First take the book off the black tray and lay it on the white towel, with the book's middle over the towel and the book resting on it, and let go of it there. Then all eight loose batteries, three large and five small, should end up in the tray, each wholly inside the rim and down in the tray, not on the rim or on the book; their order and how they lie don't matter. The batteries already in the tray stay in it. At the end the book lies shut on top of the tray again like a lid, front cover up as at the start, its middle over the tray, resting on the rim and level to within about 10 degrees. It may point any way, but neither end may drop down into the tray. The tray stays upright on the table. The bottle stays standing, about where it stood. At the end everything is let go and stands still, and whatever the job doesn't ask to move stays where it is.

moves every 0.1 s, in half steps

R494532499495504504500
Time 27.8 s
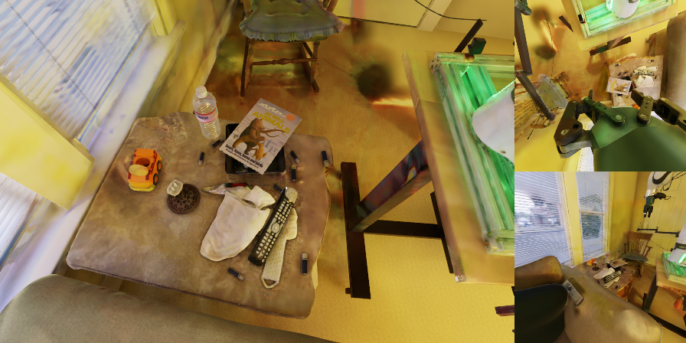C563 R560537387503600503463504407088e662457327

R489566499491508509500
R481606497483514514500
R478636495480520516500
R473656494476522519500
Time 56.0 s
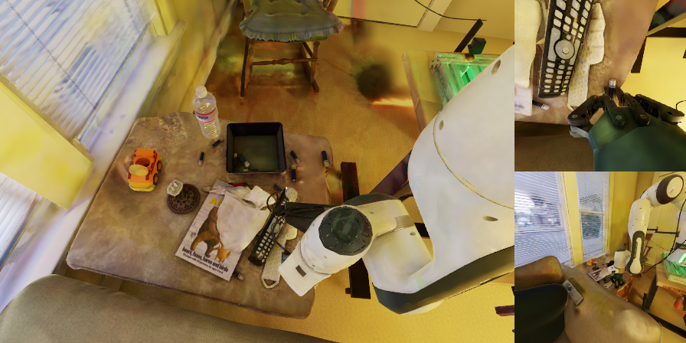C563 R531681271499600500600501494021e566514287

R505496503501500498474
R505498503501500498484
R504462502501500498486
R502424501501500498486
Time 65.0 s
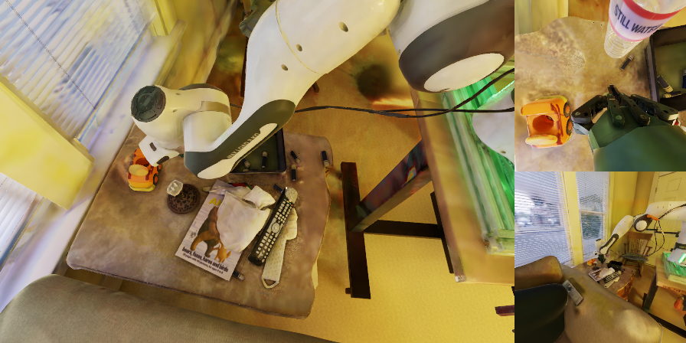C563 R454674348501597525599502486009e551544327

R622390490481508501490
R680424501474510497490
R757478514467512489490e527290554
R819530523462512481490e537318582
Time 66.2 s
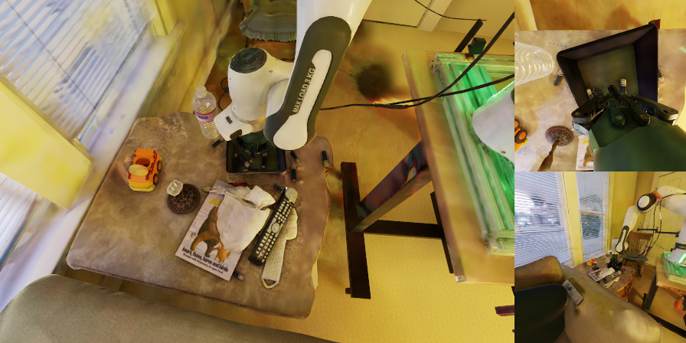C563 R496675350501600501597500477009e553514341

R505488503
R507490504
R508490502
R506492501
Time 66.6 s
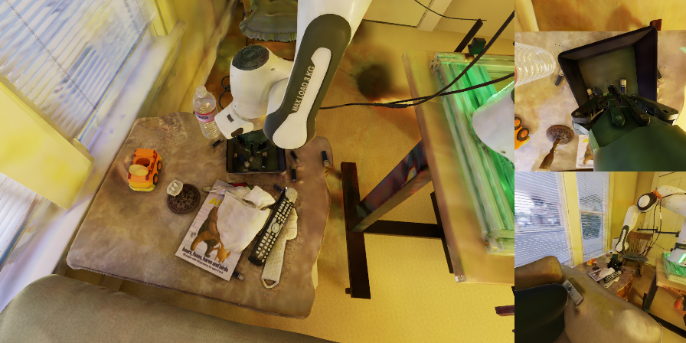C563 R497674350500600500597500478009e553513342

R504494500
hold
hold
hold
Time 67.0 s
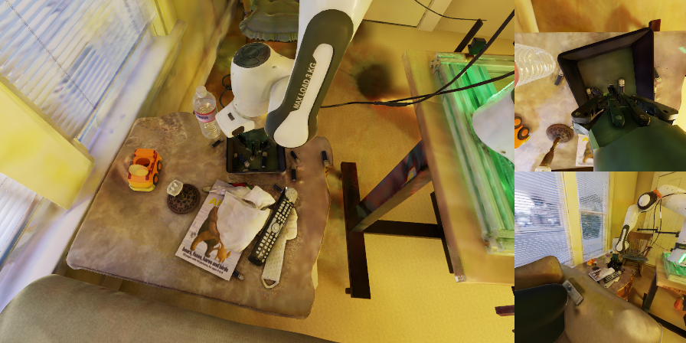C563 R497674350500600500597500478009e554512342

hold
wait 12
R503468499500504500515
R507434499500508500515
R540424502499530502515
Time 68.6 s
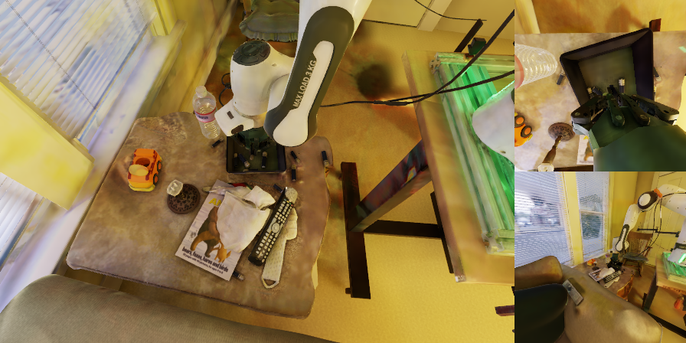C563 R497672350499600500597501477011e554511342

R577422501496552503513
R610440504495568502540
R627460502495574502540
R630472501494576503540
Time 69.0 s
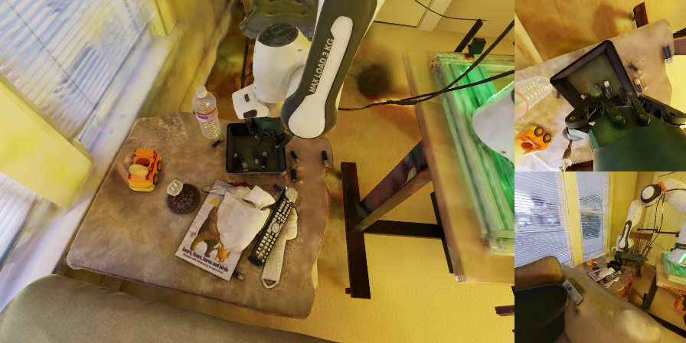C563 R509665352497600498585502447042e557501344

R628478500494578503537
R624484500494580503527
R619490499493580505517
R586526497494562503508
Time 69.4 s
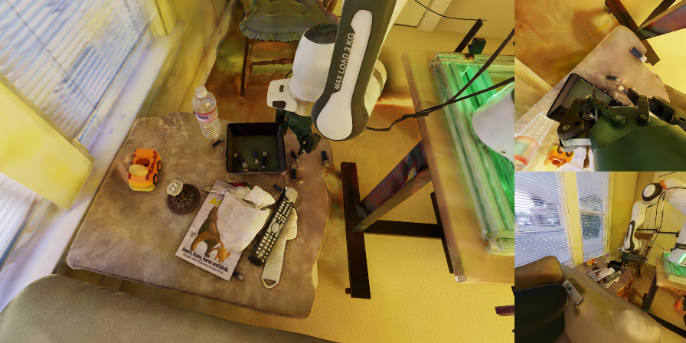C563 R526666352494600497559502420074e559500350

R557562495495544502500
R523578495497526501500
R505586491499516502500
R490580490499510502500
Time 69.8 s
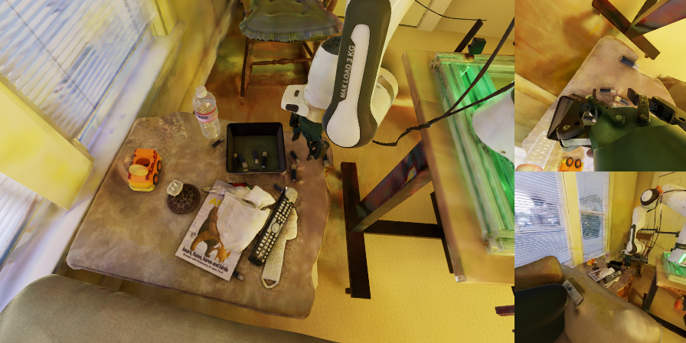C563 R533673352493600497549500413074e558507356

R482572490499508502500
R482552495499506502500
R483534498
R487520499
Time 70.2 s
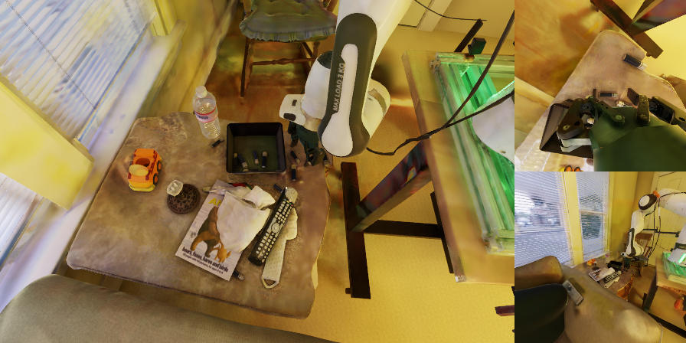C563 R532680351493600496548500412074e556514357

R489512499
R489510499
R492510498
R496508498
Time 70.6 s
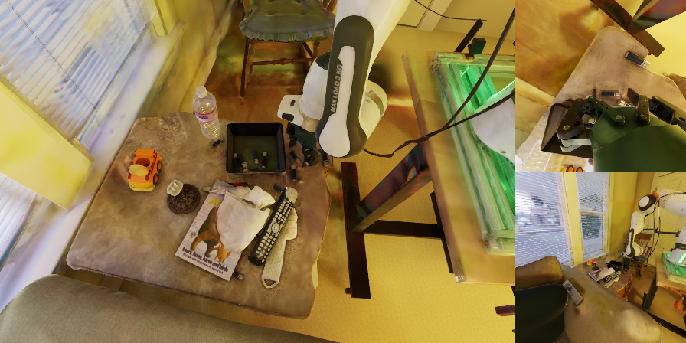C563 R531681352493600496547500411074e556515357

R499506497
hold
hold
hold
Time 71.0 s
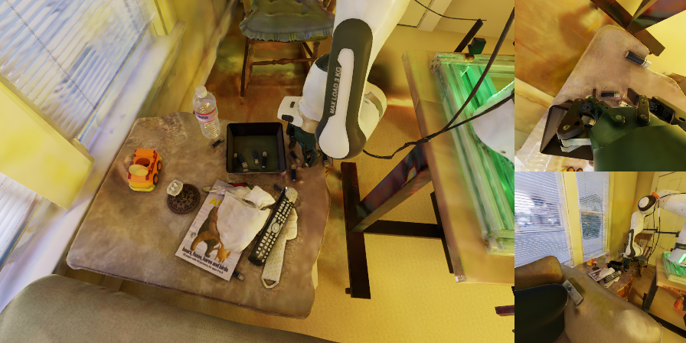C563 R531682351493600496546500411074e556516357

hold
hold
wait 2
R502496501
R502496501
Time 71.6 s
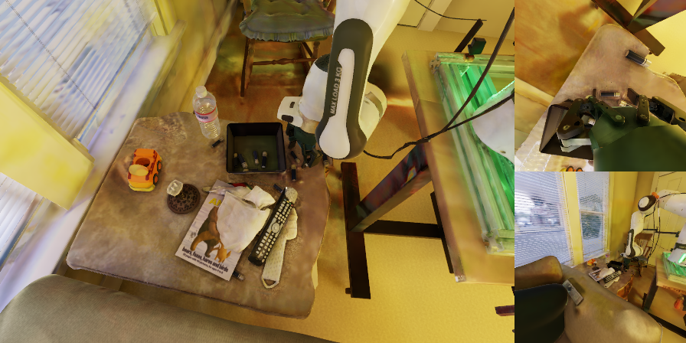C563 R531681351492600496546500411074e556516357

R502494501500500500460
R502494501500500500460
R502494501500500500460
R502494501501500498460
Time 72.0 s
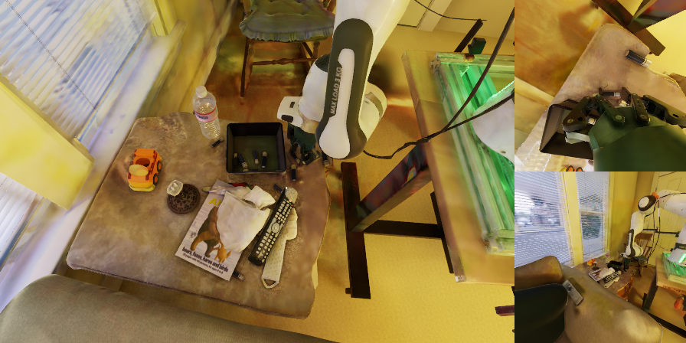C563 R531681351492600496546500411047e556516357

R502494501501500498460
R504496502501500498460
R506462506501500498460
R510428508501500498460
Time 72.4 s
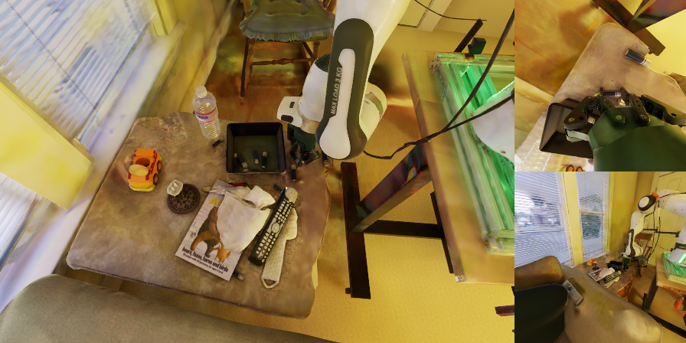C563 R530680351492600496546501411044e556514356

R500384512501502498490
R490352515500506496490
R450370520500514491490
R412398527502522485490
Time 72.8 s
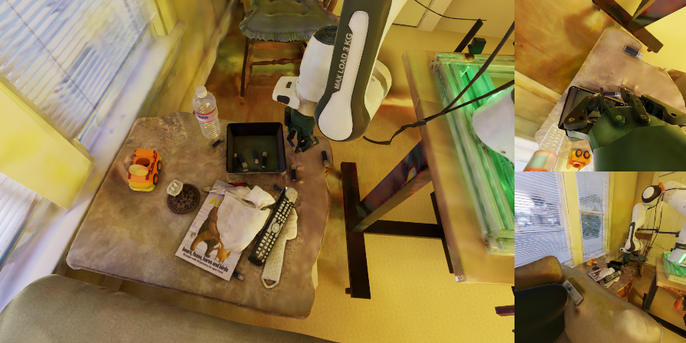C563 R525665354492600498543501410044e560501352

R380444527503528486490
R357482524503530486490
R377544516502524488490
R406596517503518490490
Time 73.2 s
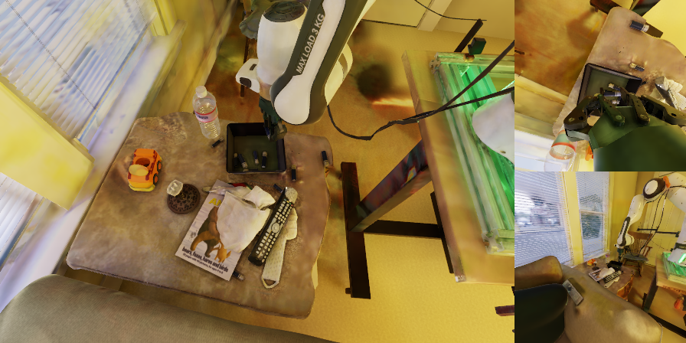C563 R507659357498600500531501405044e559497339

R447620517501512494490
R478628515500506496490e457622513
R491596513
R488560509
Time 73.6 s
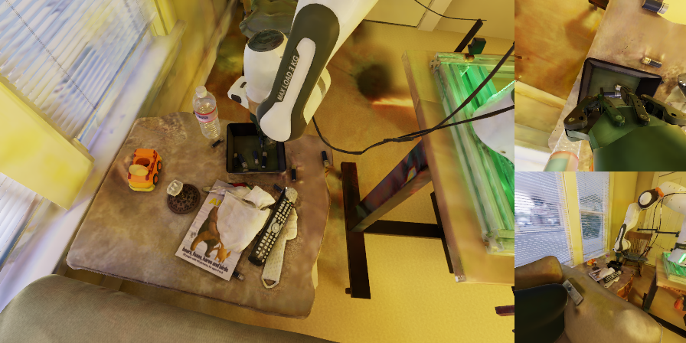C563 R504673358501600501528501404044e554509337

R484532507
R484516505
R489512503
R494512503
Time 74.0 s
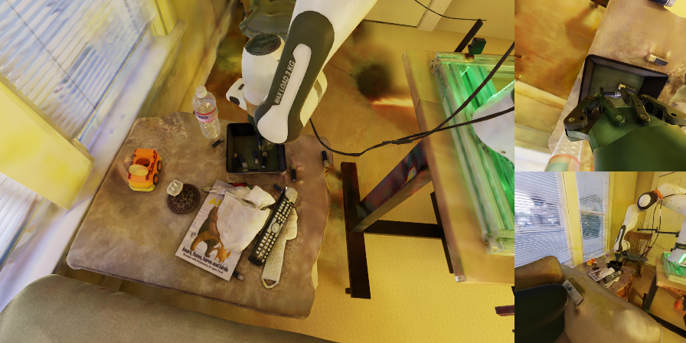C563 R503674359500600502528501404044e553512337

R496512503
R498512499
R499508497
R498504495
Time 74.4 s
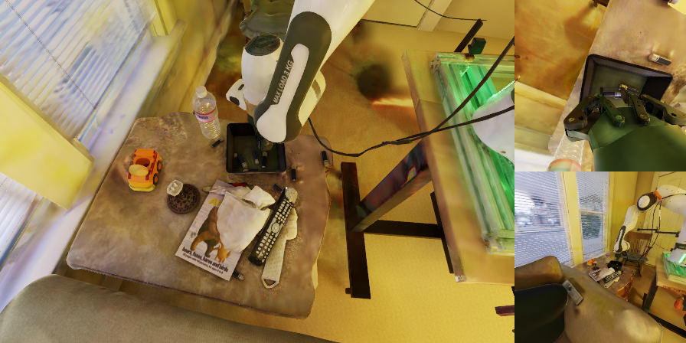C563 R502676359500600501527500404044e553513339

hold
hold
hold
hold
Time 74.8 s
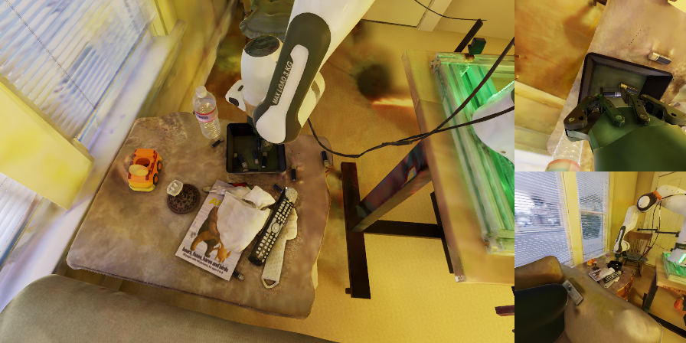C563 R502676359500600500528500404044e553513339

R502498501
hold
R504498502
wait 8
R504462502500502500514
R504428500500502500514
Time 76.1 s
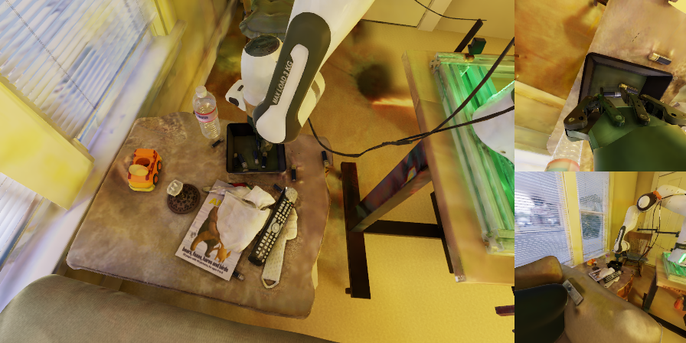C563 R502675359500600500528500404047e553512339

R535410474500508500514
R568400444501516498508
R606422412499524497512
R627446390501530498512
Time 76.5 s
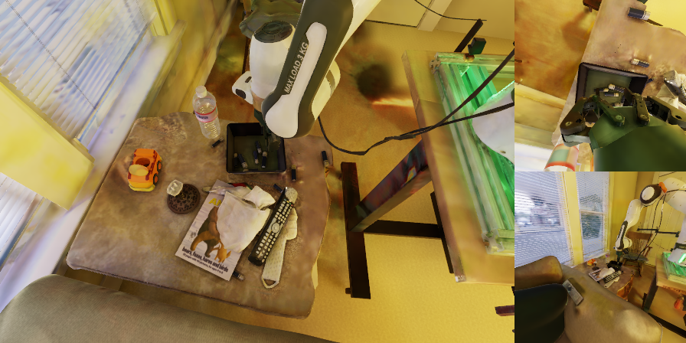C563 R509665353500600500522500403065e556502336

R631482387501532498509
R626508396503532499500
R588530432502524501500
R551546462502518501500
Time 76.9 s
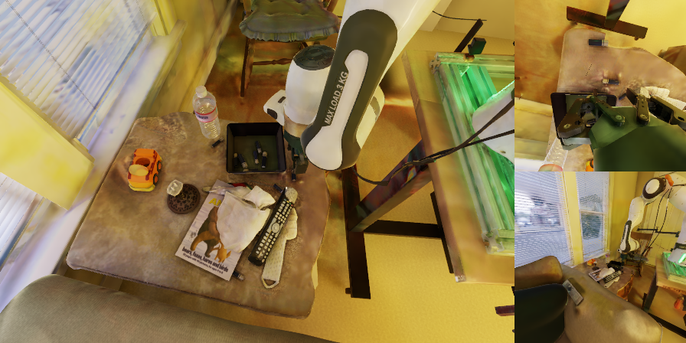C563 R526666339502600500512500401070e558499331

R518540487501512503500
R501530498501512503500
R491520500500510504500
R484512496498510504500
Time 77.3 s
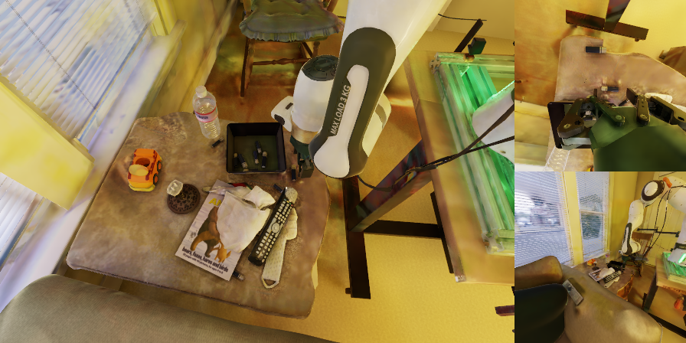C563 R529670339502600501510501401070e556502331

R483510493498508504500
R483510493498508504500
R488510493499508502500
R493508496
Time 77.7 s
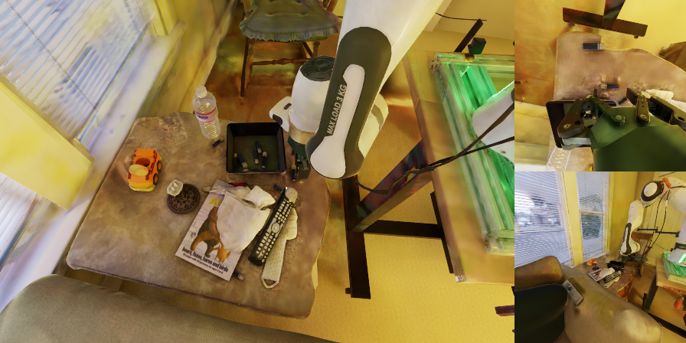C563 R528670338501600500507500400070e556503332

R498506499
hold
hold
hold
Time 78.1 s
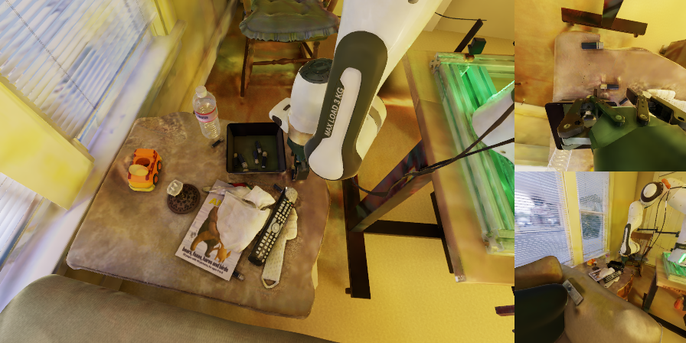C563 R527671338501600500506500400070e555504332

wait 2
R500522500500492500500
R502548501500486500500
R502560501500486500500
R501566503500486500500
R498552504500490500500
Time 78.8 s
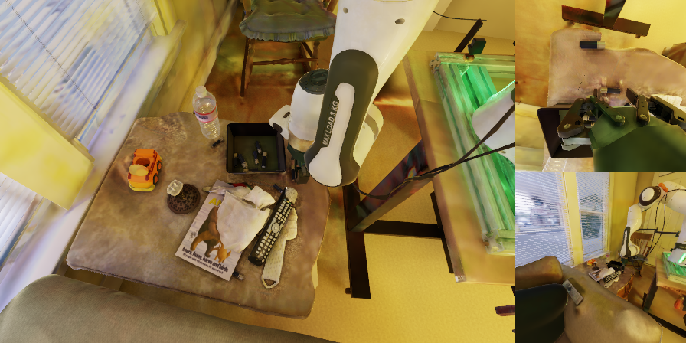C563 R528678337501600501509501400070e554509332

R495532504499490502500
R494516503499492502500
R495506502497492501500
R495502502497492501500
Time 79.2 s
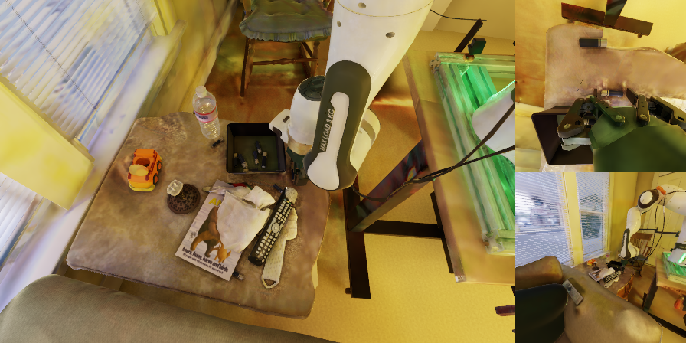C563 R528680338500600501510501400070e553513333

R497502501498492499500
R499502502498494499500
hold
hold
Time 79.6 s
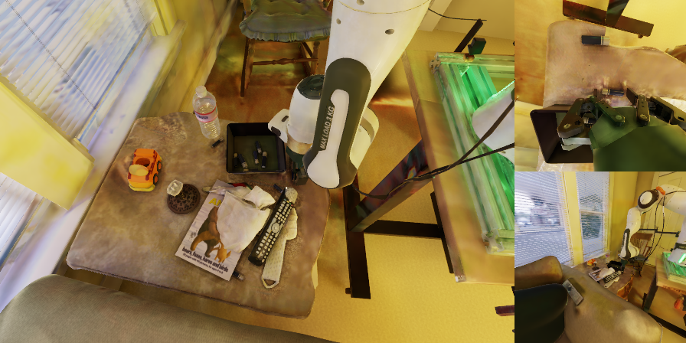C563 R527681338500600501512501401070e553513334

hold
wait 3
R501502498
R501504498
R501504498
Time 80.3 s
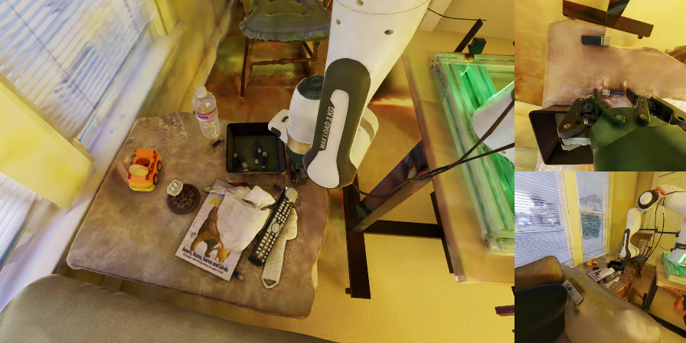C563 R528681338500600500513500401070e553513334

hold
hold
hold
R500500500500500500460
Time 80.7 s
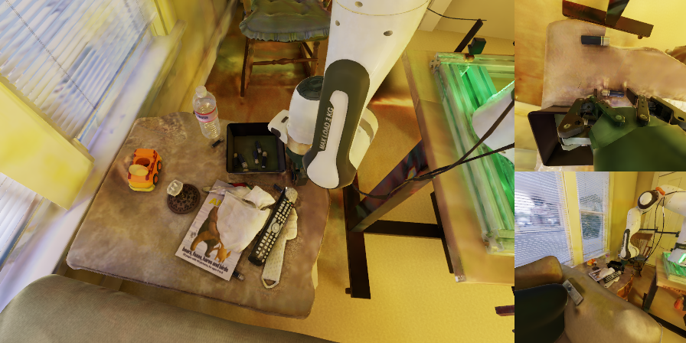C563 R528681338500600500513500401070e553514334

R500500500500500500460
R500500500500500500460
R500500500500500500460
R500464500500500500460
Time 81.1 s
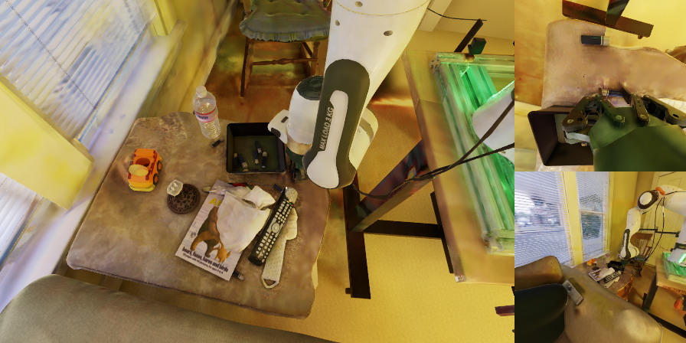C563 R528681338500600500513500401051e553513334

R500428500500500500460
R491382509500504500460
R486342517501508498490
R459354550501520498490
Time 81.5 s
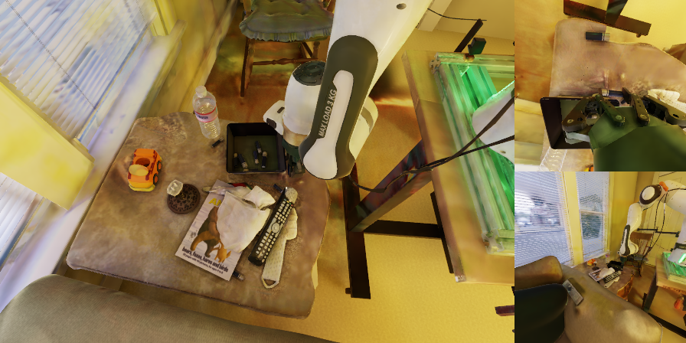C563 R523671339500600499512499401051e555505334

R433380575501534498490
R413428591503542499490
R401472601503548499490
R417538580503540499490
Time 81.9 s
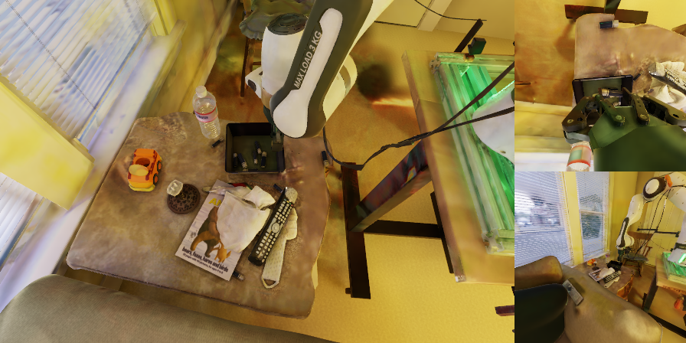C563 R511660353500600499495499400051e558497333

R433590555503530499490
R460612526503520499490
R479614513503512499490
R485580506504510500490
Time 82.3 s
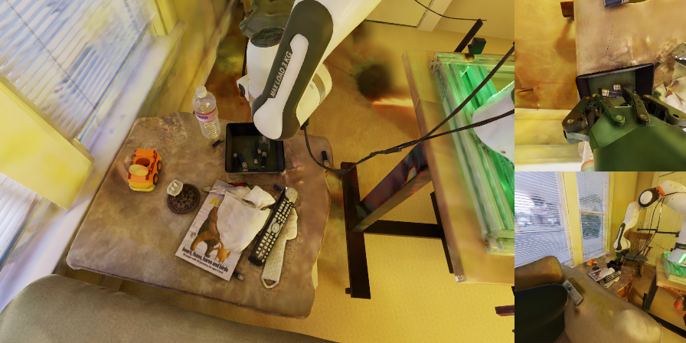C563 R507672358502600499487500401051e554509334

R485544503503508504490
R481514501502508505490e495518504
R481498501502508505490
R484494500502508505490
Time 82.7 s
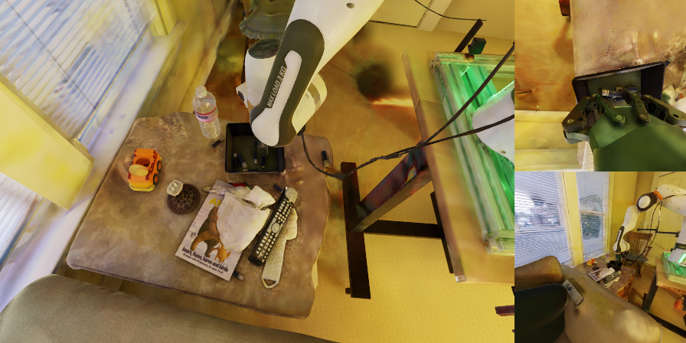C563 R506677358502600499486500401051e553514335

R488494500502506505490
R493496501503504504490
hold
hold
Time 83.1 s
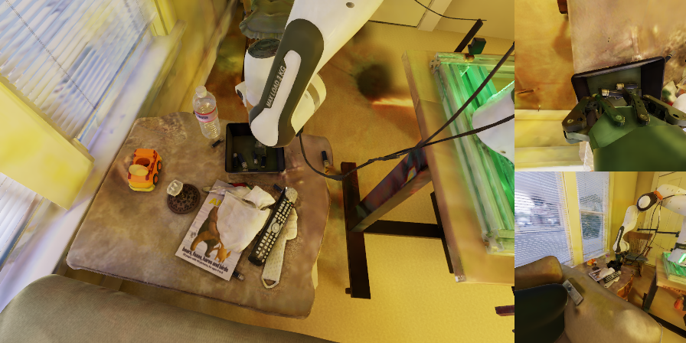C563 R504676358501600500484500401051e553514335

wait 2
R505500498
R505500498
R505500498
R504500500
hold
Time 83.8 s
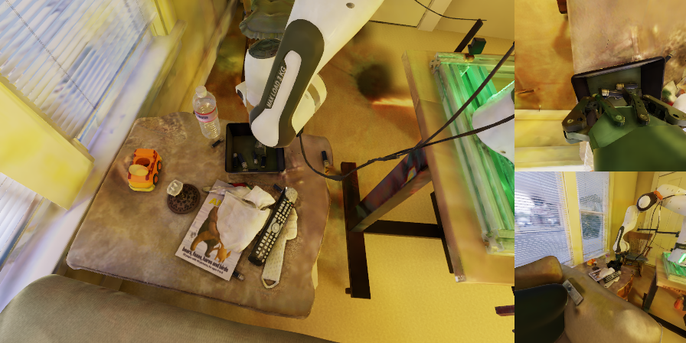C563 R504676358501600500484500401051e553514335

hold
hold
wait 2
R499458497500500500514
R498418495500500500513
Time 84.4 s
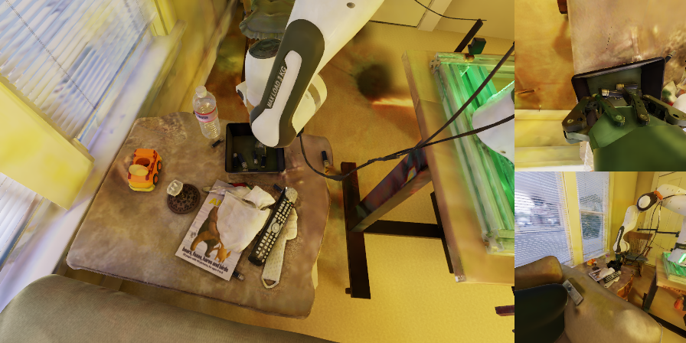C563 R504675358500600500484501401054e553512334

R492402448500504500513
R490398403500508500507
R492424354499512497487
R493452327498516495487
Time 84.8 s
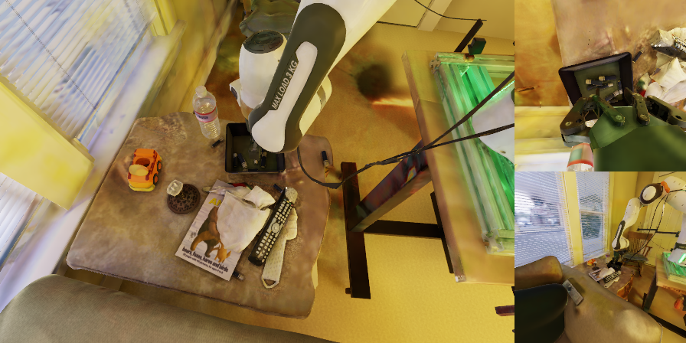C563 R500664344498600501481500402056e556504325

R494476321499518493490
R491488326499518493500
R484492334500518496500
R474494337500518496500
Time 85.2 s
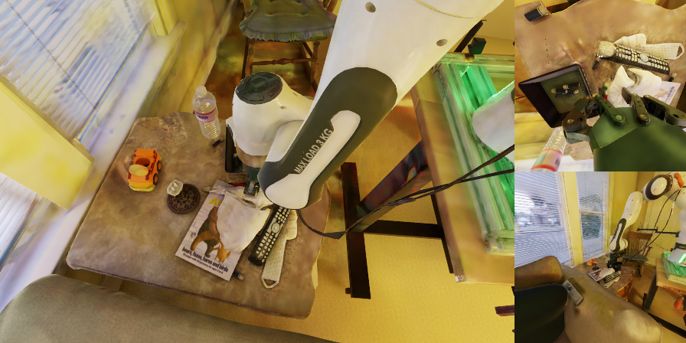C563 R499662316499600501473500404051e560502307

R466498337499518497500
R463504336499518497500e526536412
R461510335500518496500e526546416
R460514336502518496500
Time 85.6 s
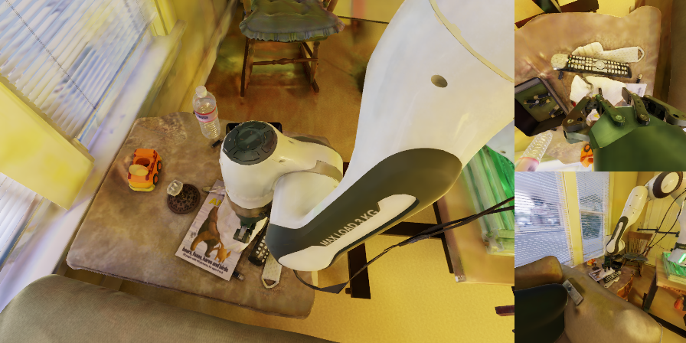C563 R496660289499600499464498407051e566504294

R459524343503516495500
R457534346505516496500
R464558391505510496500
R470580435505506498500
